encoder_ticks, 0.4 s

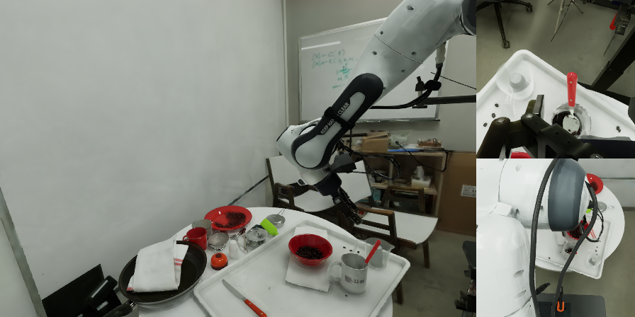R joints -2 36 -11 -104 -12 103 -22, 456 -167 261, -62 -18 -76, -29 96 1, 83. Camera 385 552 639, 55 -79 -26, -83 -55 -7
2031,2455,1922,865,1911,3217,1797,83

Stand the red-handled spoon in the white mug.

2031,2457,1922,870,1912,3215,1796,83
